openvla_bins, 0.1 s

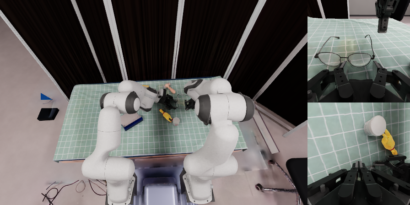R 263 46 1294, -36 50 79, -92 -32 -22, 1. L 177 19 1383, 89 36 29, -13 81 -58, 58. Camera 1187, -2 -56 -83

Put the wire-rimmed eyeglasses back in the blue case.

128 128 128 128 128 128 0 128 127 128 128 128 128 174
